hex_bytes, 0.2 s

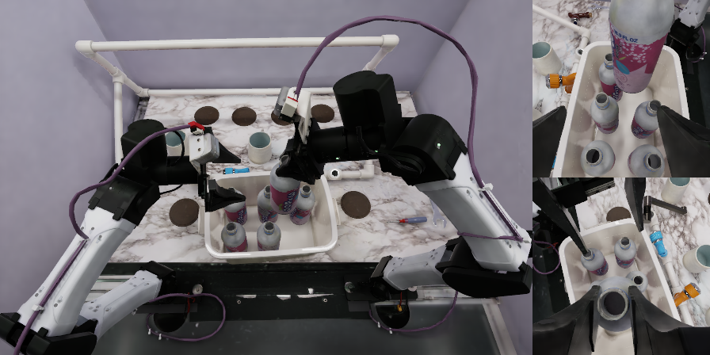R 31 451 286, -85 48 21, 24 1 97, 26. L -60 526 298, 97 19 15, 16 0 -99, 92. Camera 855, 0 87 49, 100 0 0

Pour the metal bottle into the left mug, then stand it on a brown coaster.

84886F94982D7E27FECB3800800800800800800000
